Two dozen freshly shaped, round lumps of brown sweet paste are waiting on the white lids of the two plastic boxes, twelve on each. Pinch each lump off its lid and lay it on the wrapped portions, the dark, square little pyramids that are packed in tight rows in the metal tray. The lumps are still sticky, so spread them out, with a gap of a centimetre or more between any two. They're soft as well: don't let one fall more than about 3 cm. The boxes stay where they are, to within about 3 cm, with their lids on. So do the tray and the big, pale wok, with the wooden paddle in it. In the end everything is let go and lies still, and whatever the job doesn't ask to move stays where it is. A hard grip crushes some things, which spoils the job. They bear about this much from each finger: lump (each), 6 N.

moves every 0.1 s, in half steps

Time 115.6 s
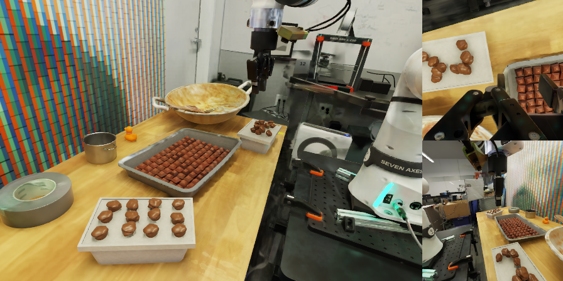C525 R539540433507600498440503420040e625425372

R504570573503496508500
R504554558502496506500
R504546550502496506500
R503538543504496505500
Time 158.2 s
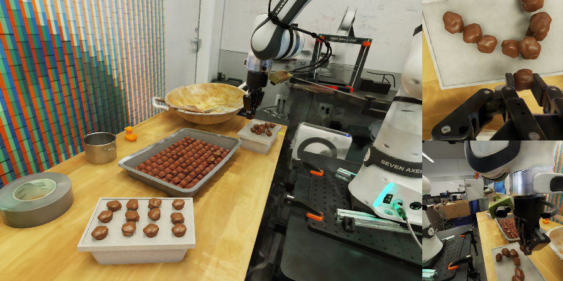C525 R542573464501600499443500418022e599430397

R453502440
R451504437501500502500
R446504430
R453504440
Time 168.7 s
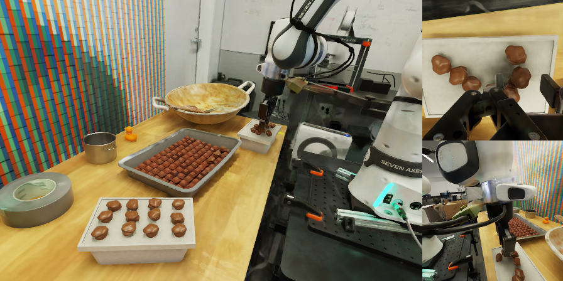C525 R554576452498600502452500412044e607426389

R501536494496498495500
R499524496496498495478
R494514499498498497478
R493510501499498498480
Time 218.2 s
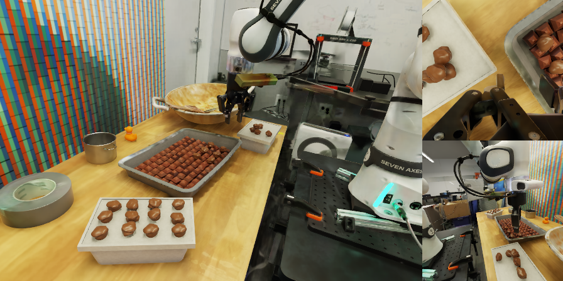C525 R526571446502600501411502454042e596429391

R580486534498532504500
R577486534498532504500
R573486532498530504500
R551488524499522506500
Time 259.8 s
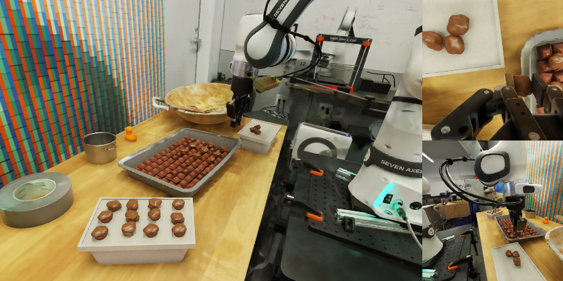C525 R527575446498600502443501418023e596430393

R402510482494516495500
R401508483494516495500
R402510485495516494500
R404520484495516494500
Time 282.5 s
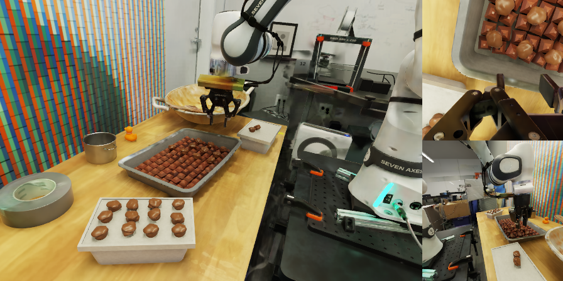C525 R513575443502600501402502520042e587433394

R574486526498508504500
R583486532498508504500
R566488527496506505500
R570488529496506505500
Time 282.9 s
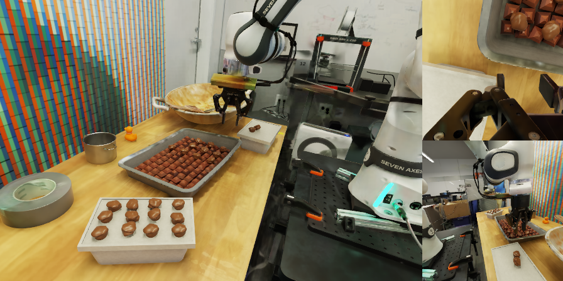C525 R522574447502600501403502525042e591431393

R573490529498506504500
R579490533498508504500
R565490528499506506500
R558494526499504506500
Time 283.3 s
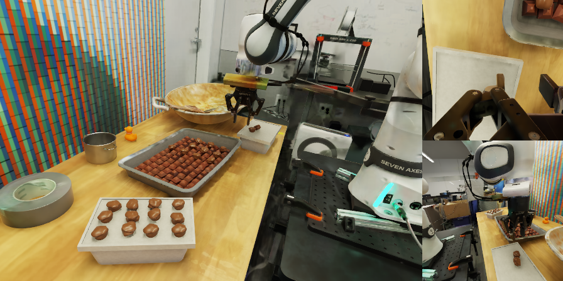C525 R534574452502600500405502531042e596430393

R547498522499502506500
R542502518499502506500
R536502517
R529502515498502504500
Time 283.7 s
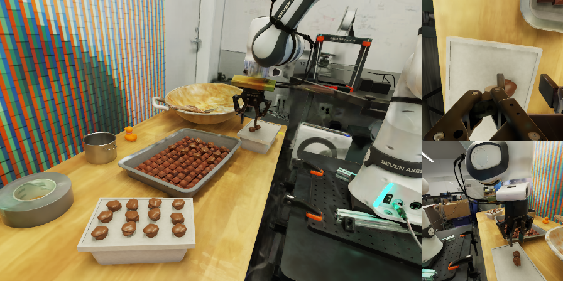C525 R541575454502600500406502534042e598429394

R524498514
R518496514
R517496515501500504500
R517496515
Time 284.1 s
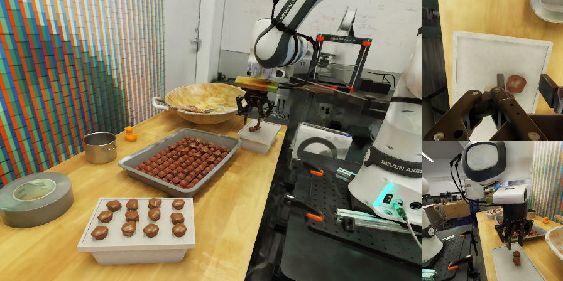C525 R544576455502600500407502535042e599429394

R517496515
R513496513
R509494511
R506492511
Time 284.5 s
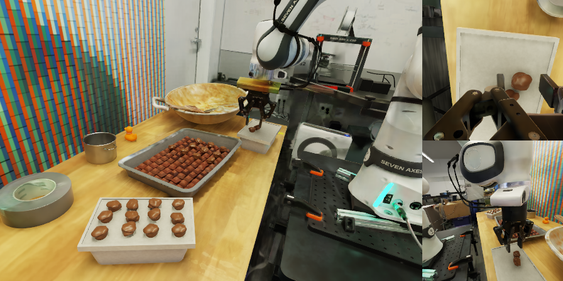C525 R546577456502600500407502536042e599429394

R503490510
R502490509
R500490510
R501492507
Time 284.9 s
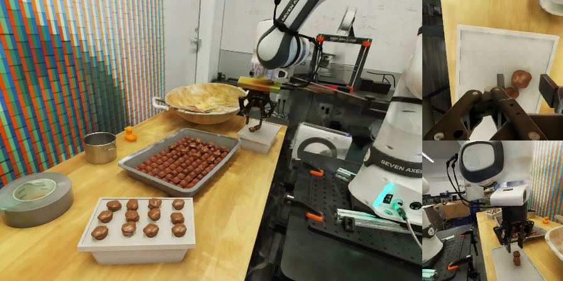C525 R546576456501600500406501535042e599429394

R501494504
hold
hold
hold
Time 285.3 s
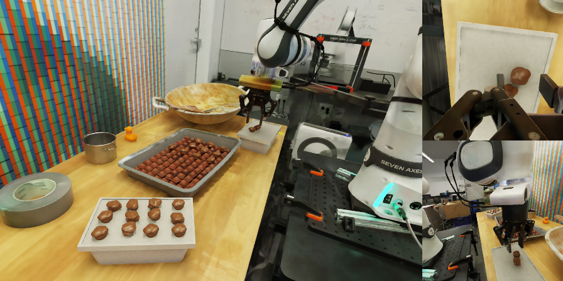C525 R546576457500600500406500535042e600429394

hold
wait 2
R488516504501502502500
R479532509
R481544508
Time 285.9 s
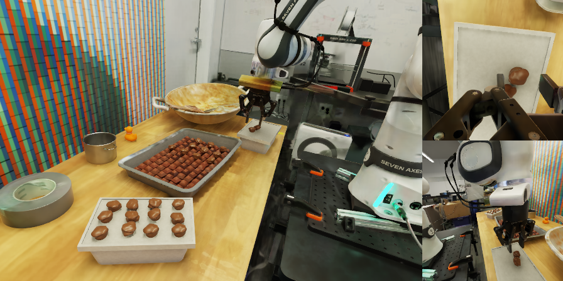C525 R545576457499600501407498536042e599429394

R484556505
R494550502
R500538500498498497500
R500524503498498497481
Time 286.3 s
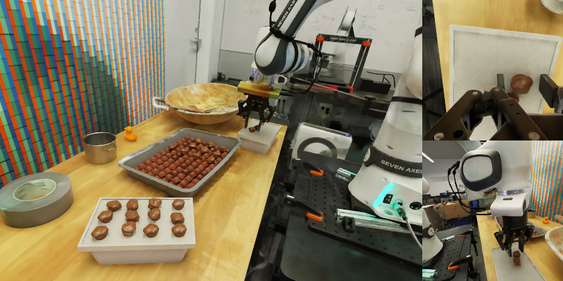C525 R545581457499600500407499535040e596430396

R497516502498500497481
R494512505499500498484
R494512505499500498492
R494512505
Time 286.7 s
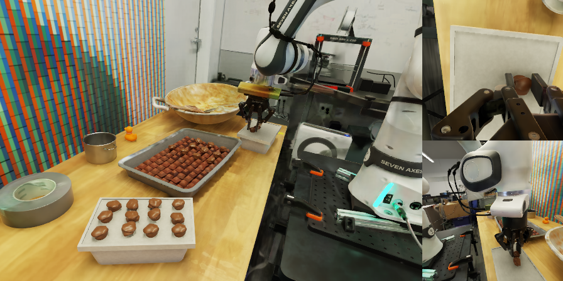C525 R545582457499600500407499535023e595431397

R494512505
R494510505
R495510504
R495508504
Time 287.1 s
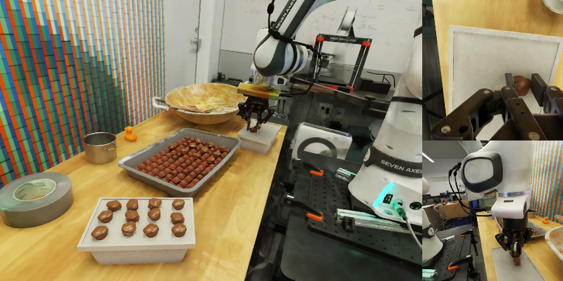C525 R545582457499600500406499535023e595431397

R495506504
R497504502
R497486502
R497470502
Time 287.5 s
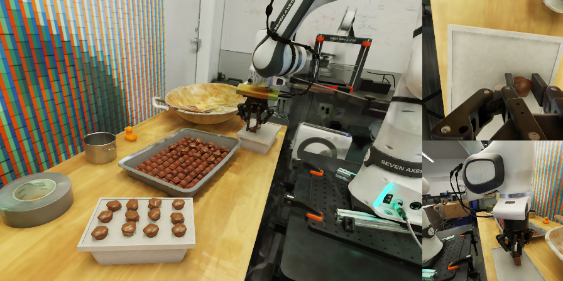C525 R545583457499600500406499535023e594431398

R498448501
R503428498
R510434490
R516444488
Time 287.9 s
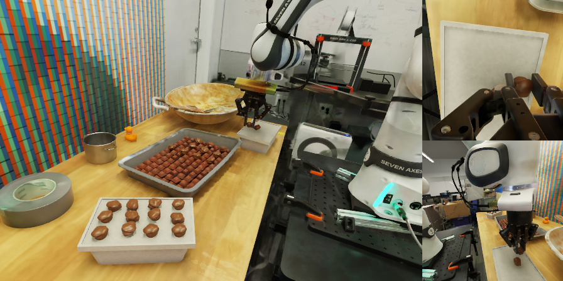C525 R542578459498600500406498535023e596431397

R522460486
R525472486
R527480486
R527480486
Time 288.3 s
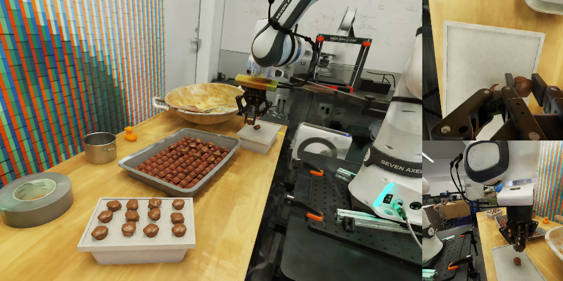C525 R543576459499600500406499534023e598430395

R523480487
R514482489
R505488491
R499494493
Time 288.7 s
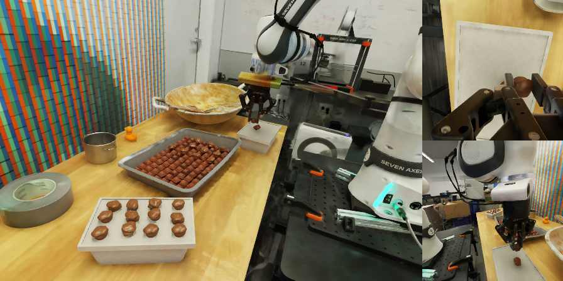C525 R545573457500600500406500535023e601428393

R498500497
R494504499
R497506502
R495506504
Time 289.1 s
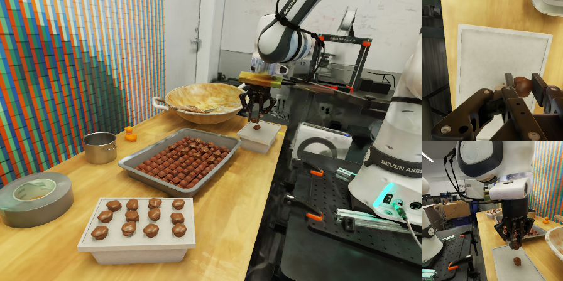C525 R545573457499600500406500535023e602428393

R496506505
R496506505
R496506505
R496506505
R496506505
R496504505
R495502506
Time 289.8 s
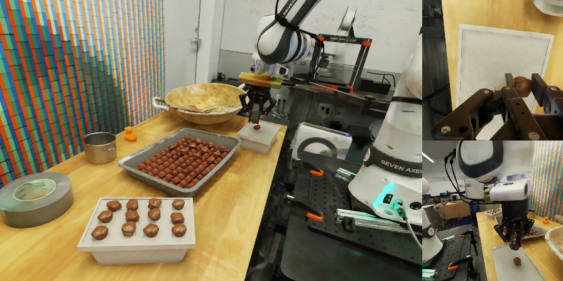C525 R545574457500600499406500535023e601428393

R496500505
R495500504
hold
hold
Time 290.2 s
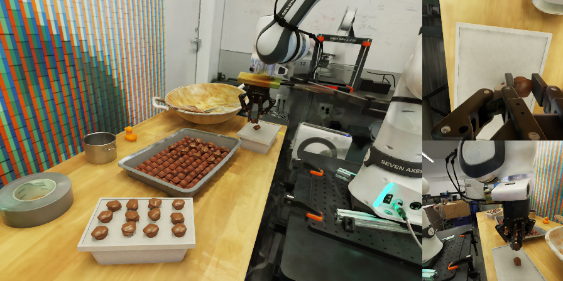C525 R545574457500600500406500535023e601428393

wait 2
R473502491500492500500
R444502480500486500500
R438502479500484500500
R425506475500482500500
